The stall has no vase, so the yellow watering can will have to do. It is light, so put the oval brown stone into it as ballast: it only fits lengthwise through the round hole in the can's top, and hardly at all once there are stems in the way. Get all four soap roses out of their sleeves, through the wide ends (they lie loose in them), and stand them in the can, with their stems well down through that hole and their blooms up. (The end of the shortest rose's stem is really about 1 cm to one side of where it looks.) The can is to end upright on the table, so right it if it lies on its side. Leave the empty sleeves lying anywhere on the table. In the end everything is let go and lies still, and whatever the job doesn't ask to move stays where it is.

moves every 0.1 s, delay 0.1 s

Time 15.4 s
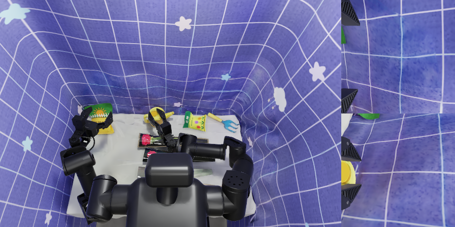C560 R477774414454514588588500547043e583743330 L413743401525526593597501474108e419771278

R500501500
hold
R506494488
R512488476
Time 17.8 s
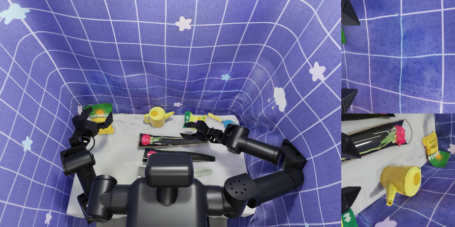C560 R523784386432562539541488590054e626708307 L413743401525526593597501474108e419771278

R530508491495488491500e504496491
R526506498497494493500
R525505497497494493500
R530509489495489491500
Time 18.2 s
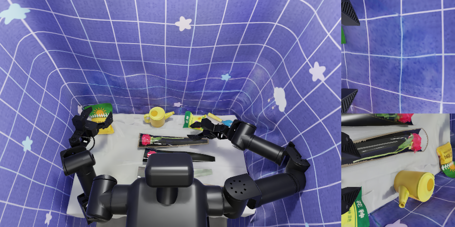C560 R532787383434571526527490596055e627706304 L413743401525526593597501474108e419771278

R525505498497494493500
R522505497497494494505
R524506493496491493505
R523505496497492493500
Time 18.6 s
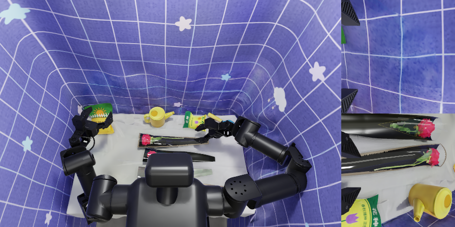C560 R542790379440579512513494599057e628705304 L413743401525526593597501474108e419771278

R513502500499496496500
R510502499499497497500
R511503496498496497500
R511502498498496497500
